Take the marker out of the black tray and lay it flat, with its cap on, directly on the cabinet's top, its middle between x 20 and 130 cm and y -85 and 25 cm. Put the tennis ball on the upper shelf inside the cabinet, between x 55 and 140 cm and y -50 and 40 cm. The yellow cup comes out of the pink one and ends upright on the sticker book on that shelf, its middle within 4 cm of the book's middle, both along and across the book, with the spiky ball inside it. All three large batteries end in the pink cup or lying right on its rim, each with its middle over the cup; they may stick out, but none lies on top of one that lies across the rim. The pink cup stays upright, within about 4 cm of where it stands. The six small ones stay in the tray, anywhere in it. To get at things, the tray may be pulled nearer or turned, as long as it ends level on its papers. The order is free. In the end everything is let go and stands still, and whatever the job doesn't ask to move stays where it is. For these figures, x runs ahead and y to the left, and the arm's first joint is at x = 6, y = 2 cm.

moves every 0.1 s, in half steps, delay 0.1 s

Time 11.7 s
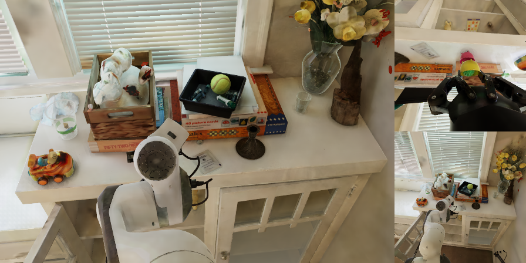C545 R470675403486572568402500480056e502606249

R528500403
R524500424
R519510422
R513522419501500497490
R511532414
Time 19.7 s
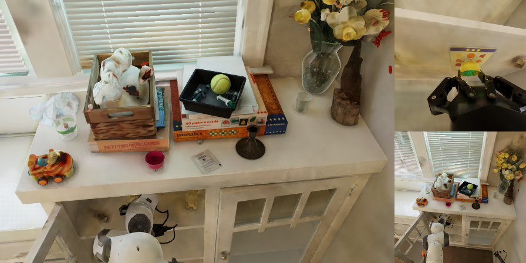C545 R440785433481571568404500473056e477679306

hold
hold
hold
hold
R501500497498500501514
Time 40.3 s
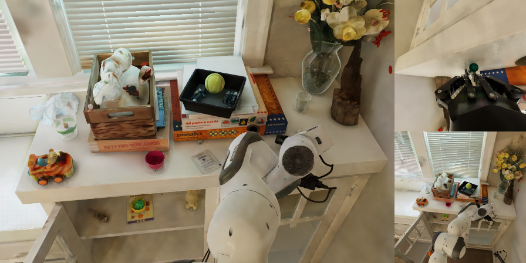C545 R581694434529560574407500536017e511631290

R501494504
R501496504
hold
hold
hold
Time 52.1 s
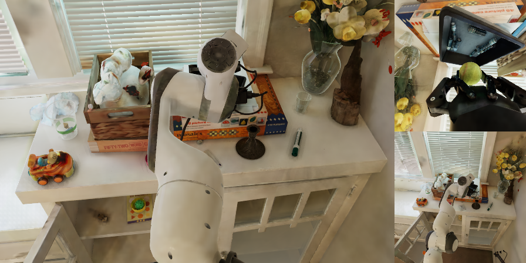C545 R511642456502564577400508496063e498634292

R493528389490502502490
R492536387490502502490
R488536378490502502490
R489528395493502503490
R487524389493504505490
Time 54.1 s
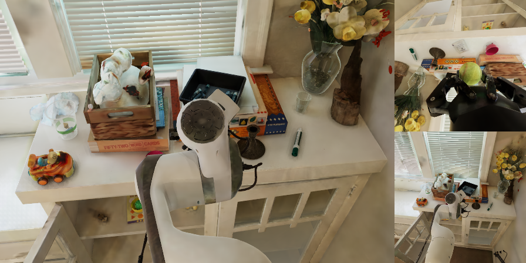C545 R500655399499576565400503494063e513605240

R468554424502498506490
R468562429
R464574430501498504490
R470562441
R469566448501498504490
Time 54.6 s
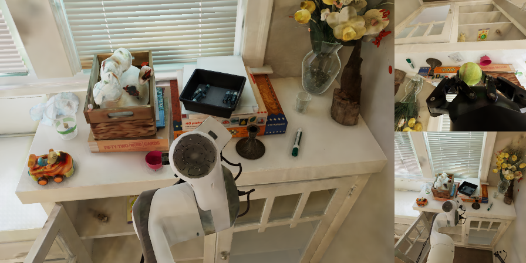C545 R495665389497577564400502492063e516605233

R467572455503498503490
R466582457503496503490
R470568462
R470572469
R469576476503498503490
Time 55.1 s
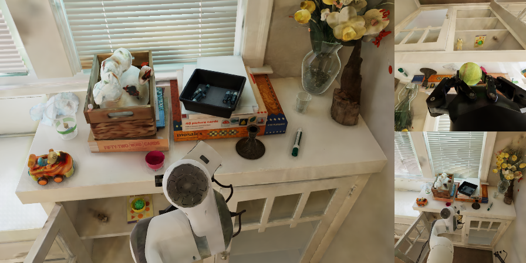C545 R491678383494578563401501489063e516604232

R464590480505496502490
R470574484
R467580483503496503490
R466580483
R461588483503496503490
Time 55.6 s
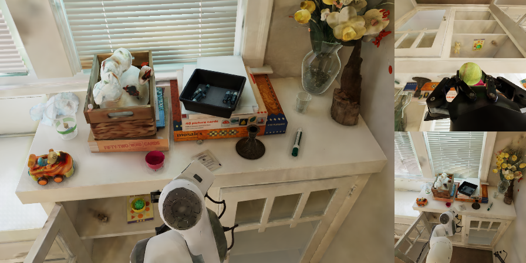C545 R487691382492577563401501486063e513604236

R467572483
R466576483503496503490
R465580482503496503490
R460588481503494503490
R467574481501496504490
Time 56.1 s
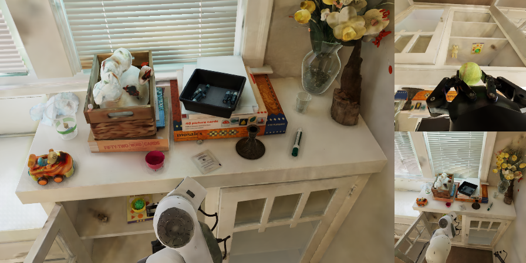C545 R482705381491576564401502484063e508605244

R464578480500496506490
R462578480497494508490
R466556485498496507490
R470536490504498505490
R467540493500498504490
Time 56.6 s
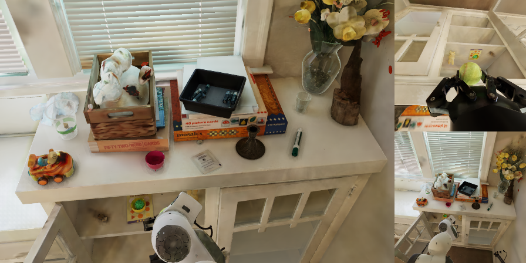C545 R479719378489578562402502480063e505607253

R474528493
R476522492e476512531
R477512492e479508523
R479504491502500506490e482506515
R479502489502500506490e487504511
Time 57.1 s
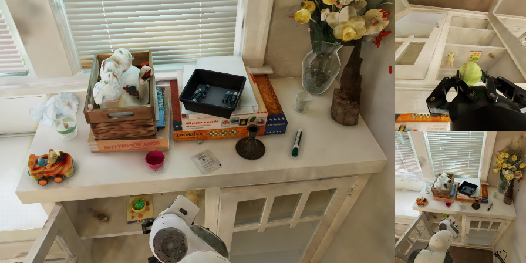C545 R477723379489578561402502480063e503608257

R480502488502500506490e491504510
R486502491e493504509
R491502495
hold
hold
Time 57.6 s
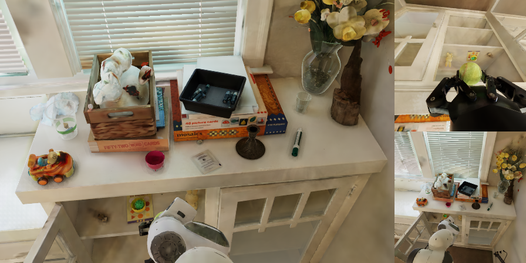C545 R475723378488578562402500480063e502609258

hold
hold
hold
hold
hold
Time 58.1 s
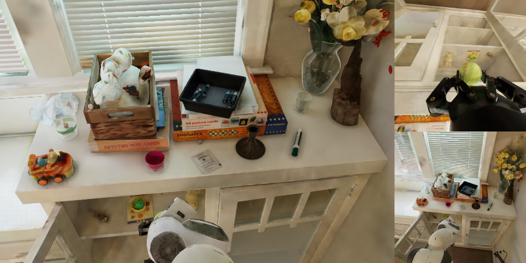C545 R475723378487578562402500480063e501609258

hold
hold
hold
hold
hold
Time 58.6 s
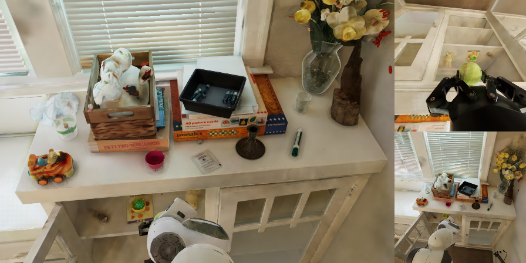C545 R475723378487577562402500480063e501609258

R498500501e499500503
R493504505500498500490e496502506
R487508510500496500490e490506513
R479516517500494500490e483510522
R470524522500492500490e476516533
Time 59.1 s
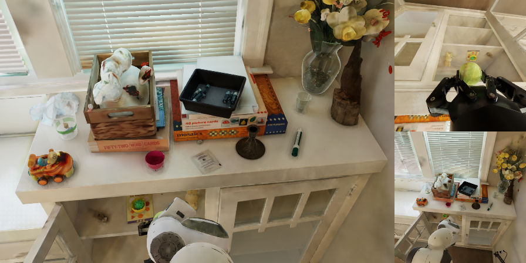C545 R474723378487577562402500479063e500609260

R463534532500492500490e473520541
R458544536499490498490e470526550
R460552541499490498490e471532557
R467560541499490498490e474536564
R475566546502490499490e477542567
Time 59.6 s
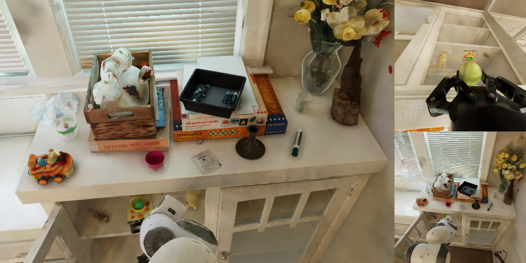C545 R466729383483578561403499475063e494613266

R482572548502492499490e480546570
R489580543502494499490e483550571
R496584538e489552571
R505586535502500499490e493554569
R514588529e498554567
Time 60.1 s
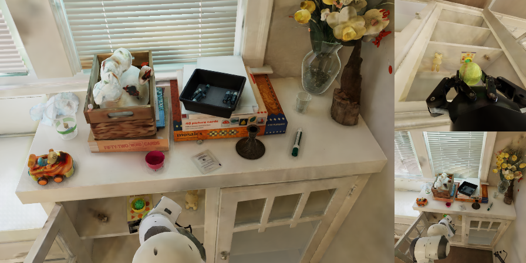C545 R462742390481577561404498472063e490621278

R520588522501504497490e503554561
R526586516500504496490e507552557
R530580510500506496490e511548549
R529572504500506494490e512542542
R530562499498506494490e514536535
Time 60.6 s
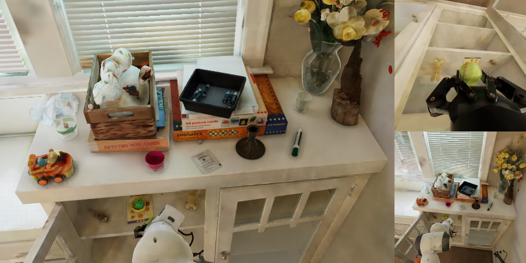C545 R464757393483577562403498476063e489630288

R525548497498504494490e515528526
R520532496e514518518
R516518498e513510510
R514510497
R511504496
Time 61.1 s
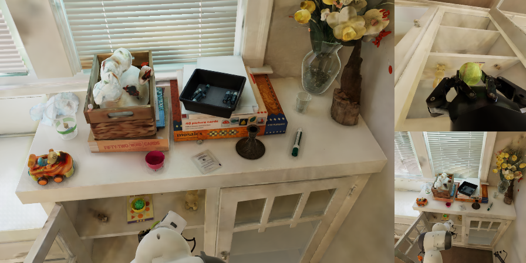C545 R467765393486577562402499478063e490635293

R510504494
R510504494
R510504494
R509504494
R508502493
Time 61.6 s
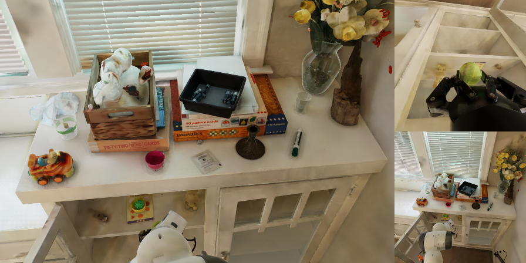C545 R467765394486577562402500478063e490635293

R504502494
R502502493
R502500493
R500500496
hold
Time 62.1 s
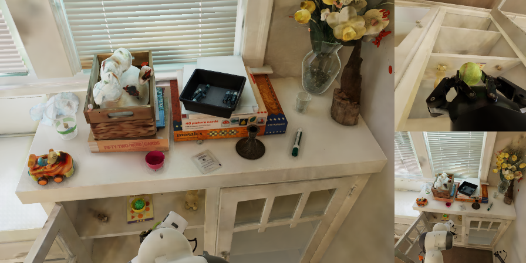C545 R468765393486578561402500478063e491636293

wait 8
R498520518
R499542537503502501490
R499566556
R499566556
R497570574505502502490
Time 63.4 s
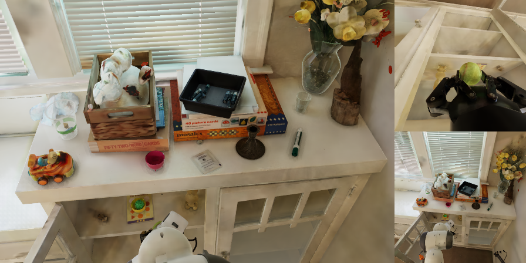C545 R468768395487578561402501478063e491638295

R494566588510502503490
R491564602512502504490
R491554587512502504490
R491550592512502504490
R491546596512502504490
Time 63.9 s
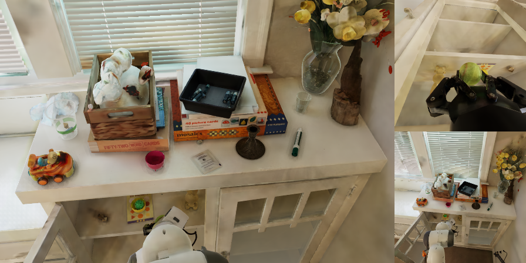C545 R468776407487576564402501480063e490650302

R489542599512502504490
R491538581510502503490
R492536572505500502490
R493534565
R494530561
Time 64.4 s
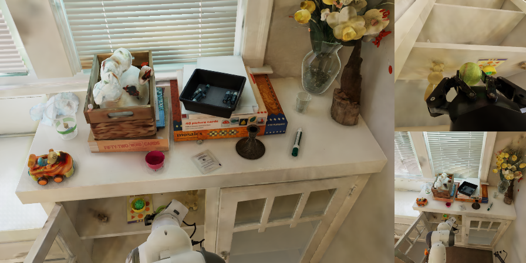C545 R467780420487572568402501481063e490660306

R494526550
R493528542503500501490
R492530535
R493534531
R493532526
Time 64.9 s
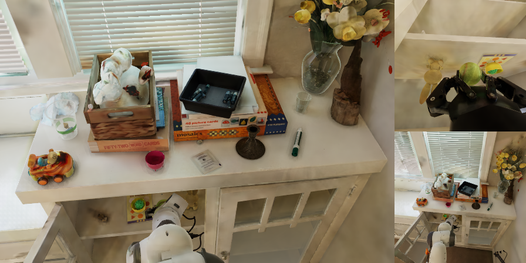C545 R467780426487571569402500481063e490665308

R495534521
R495536519
R496536517
R497536514
R498530512
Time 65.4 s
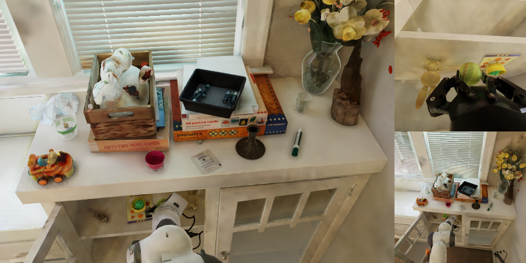C545 R467783429487571570402500481063e490668308

R498526512
R497524510
R497522510
R498522507
R498520505
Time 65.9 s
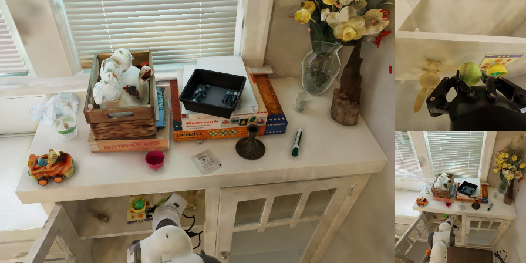C545 R466784429487571569402500481063e490670309

R500516504
R499508503
hold
hold
R500496500
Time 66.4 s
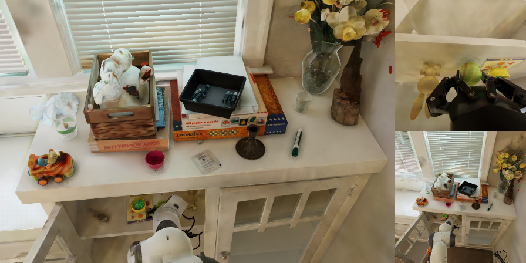C545 R466787430487571569402501481063e490673309

hold
hold
hold
hold
hold
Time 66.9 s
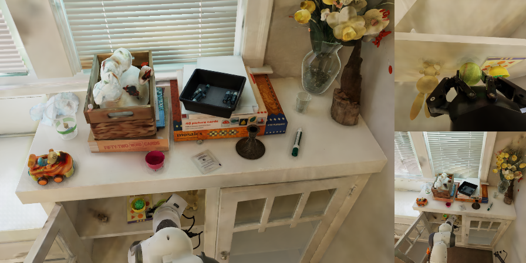C545 R466787430487571570402500481063e490673309

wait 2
R501498497500500500515
R501498497500500500515
R500498496500500500515
R500498496500500500509
hold
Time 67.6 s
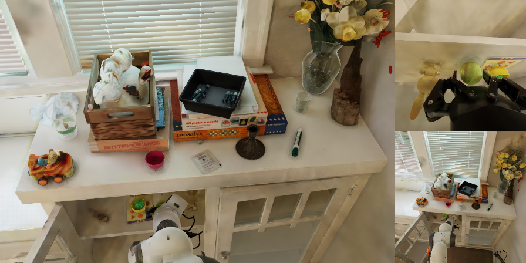C545 R466787430487571570402500481078e490673309

hold
hold
hold
hold
hold
hold
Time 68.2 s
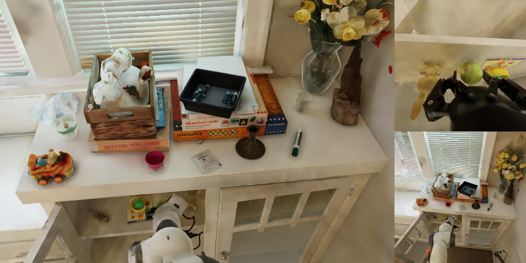C545 R466787430487571569402500481078e490673309

hold
hold
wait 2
R501490474
R504480445497500499500
R504480440
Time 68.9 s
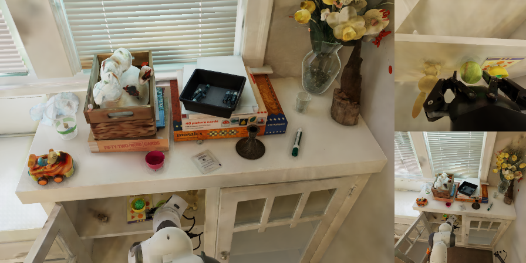C545 R467786429487570570402500481078e490671309

R502474424493498498500
R503466415493498498500
R504466411493498498500
R503460404488498498500
R502456400486498497500
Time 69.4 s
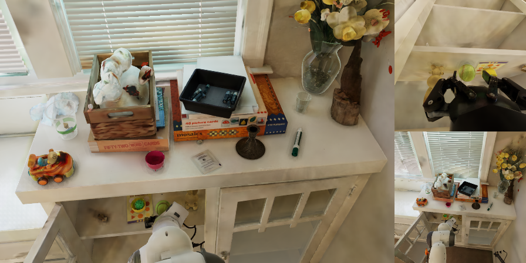C545 R468782417486572568402500480078e490661306

R501450399486498497500
R500458423488498498500
R501438416488498498500
R503420409490498497500
R502394400490496497500
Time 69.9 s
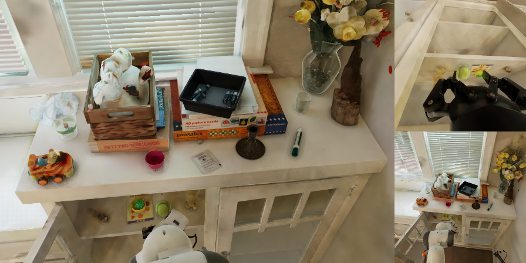C545 R468774402486576563402500479078e491646299

R501376394490496497500
R505362397488496496500
R510358399488498496500
R519352413488500496490
R528348424490502497490
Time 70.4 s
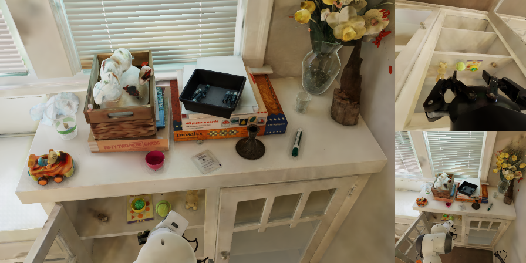C545 R469753386486578560403500477076e493625283

R537346442490506497493
R543344457493508498500
R542346477494506500493
R526388485496502500493
R532390494495504498495
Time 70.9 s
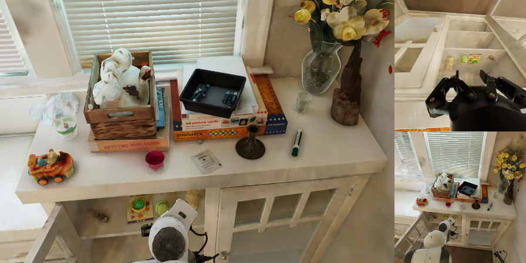C545 R477727378489580558402499482063e499609258

R542386503495506498494
R552368512497510497494
R558348522497510497489
R558336527499510496493
R560334528499510496488
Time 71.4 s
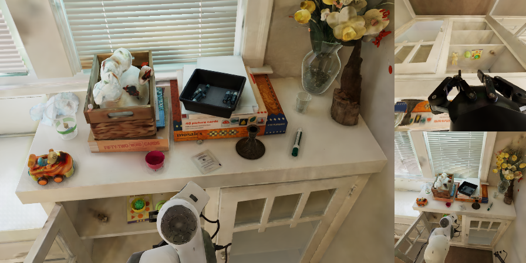C545 R485707377492582557401499487050e508605242

R560336528499510496493
R558340533499510496489
R556342538499510496494
R551346557497512499488
R544350573498512501492
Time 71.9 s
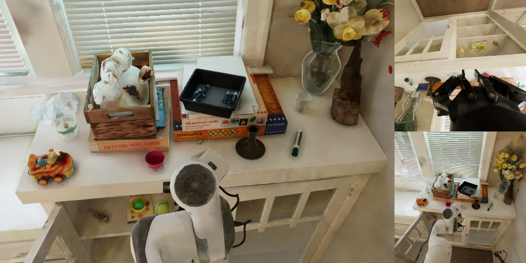C545 R497680380496582557400498496034e513604230

R531362600498514505494
R518376622499514509500
R503404634497514510500
R493430640497512510500
R484446640497510508500
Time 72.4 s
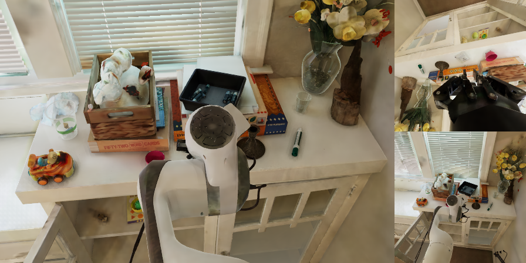C545 R505657392499582558400494506027e511604235

R480462613498506505500
R477464610498506507500
R477462610499506509500
R478456618500506511500
R479462599500504506500
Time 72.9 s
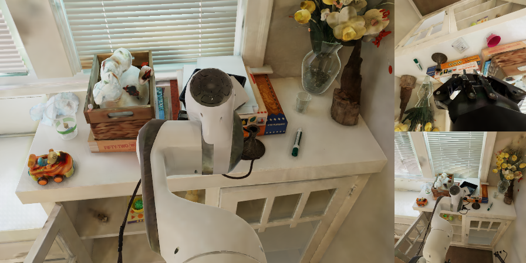C545 R505651408499582557401490513027e506607251

R476464604500504506500
R472464610499506509500
R472462614500506511500
R471468602501502508500
R472474597500502506500
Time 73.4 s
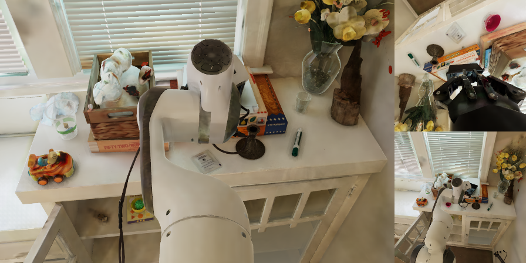C545 R505645421499581558403485520027e503611264

R470478587
R469480581500500506500
R468482573500498506500
R469486564500498506500
R468488556500496506500
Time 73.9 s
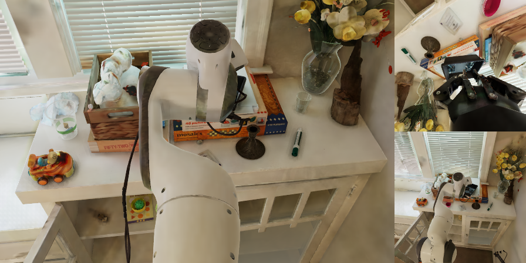C545 R505642431500581558404483524027e501618276

R468490551500496506500
R467492547500496506500
R468492545500494506500
R466494544500494506500
R467498537500494504500
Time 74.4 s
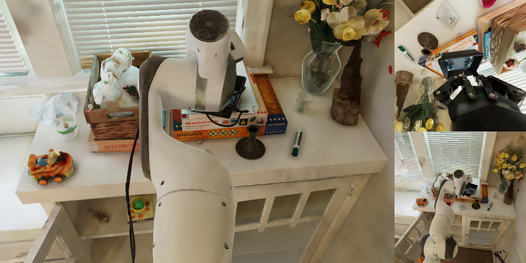C545 R505640436500581558405482526027e500623283

R467500530500492504500
R465502525500492504500
R466504522500492506500
R466504518500492506500
R466504518500492506500
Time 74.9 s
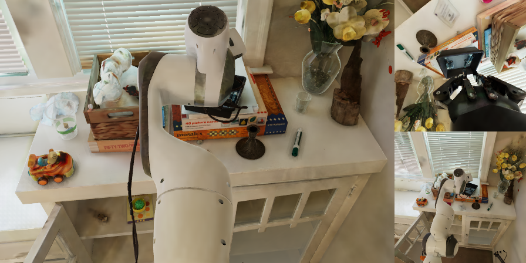C545 R505639438501581558406481527027e500627287

R472500515501492504500
R479488513503492501500
R488478507504494499500
R494476502504494499500
R499480498
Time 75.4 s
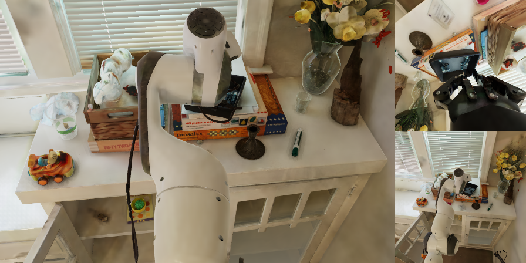C545 R501642440497582558405479525027e500630289

R501490497
hold
R499504498
R499506498
R499506498
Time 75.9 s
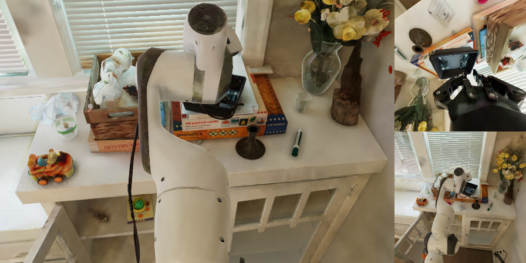C545 R501639440497581558405479523027e501630290

R499504498
hold
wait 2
R499526513503506503494
R498552529507512506494
R497568542510518509500
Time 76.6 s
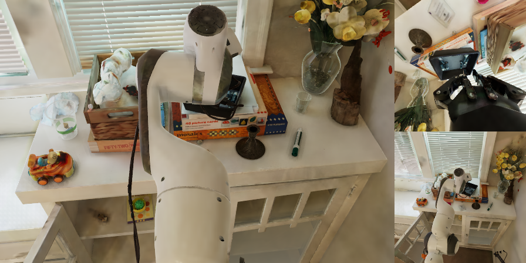C545 R501641441497581558405479524023e500630290

R493576543508518510500
R494570539508516510500
R494556535507514508500
R497530525507512506500
R497520519506510504500
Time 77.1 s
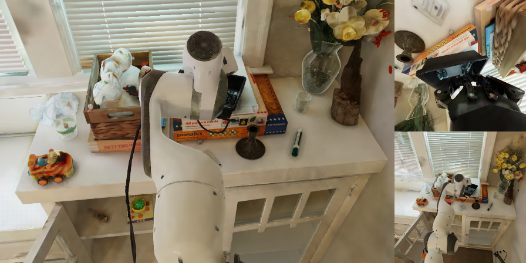C545 R501655448498579561408475529020e499632291

R496516517506508504500
R496516517504506505500
R496518517503506503500
R498510516505506502500
R498508516505506502500
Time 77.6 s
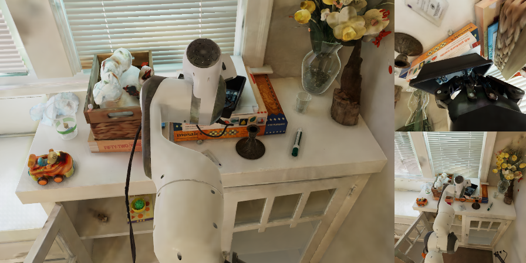C545 R501659449498579561408474530020e499633292

R499510513505506502500
R498510512505506502500
R498510512505506502500
R497510510505506502500
R495506509503504503500
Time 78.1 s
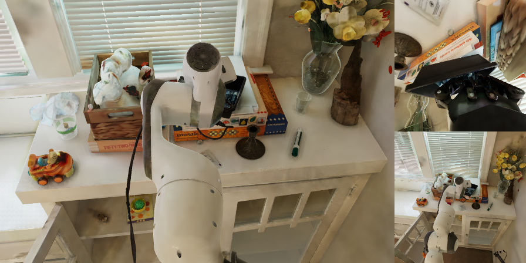C545 R501662450498579561408474530020e499633293

R494504507503504503500
R496502506503504503500
R496502506503504503500
R498502505503504503500
R498500505503504503500
R498500505
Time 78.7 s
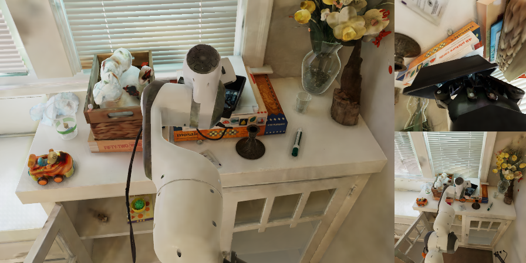C545 R501663451498579562408474530020e499633293

R497498503
R496496501
R498496501
hold
hold
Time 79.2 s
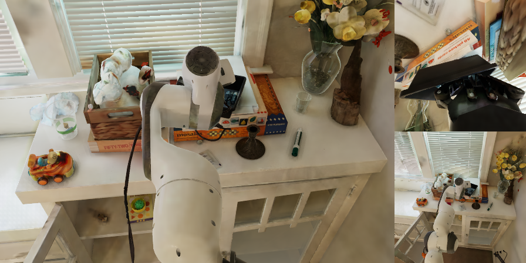C545 R500663451498578563409472531020e498633293

hold
R507498495496500489500
R512500493492500480500
R517502489491500471500
R521502487489502466500
R522504491488502468500
R523506493488502470500
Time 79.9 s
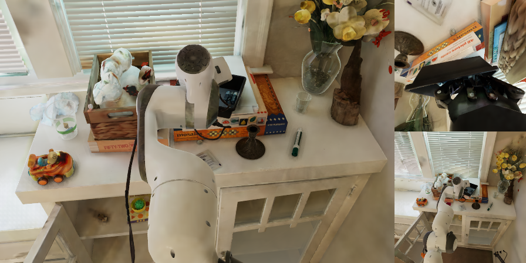C545 R501663450505579561407482531020e497633292

R522504496490504474500
R523504498493504477500
R517502500495504483500
R515500500495504487500
R515500500496504489500
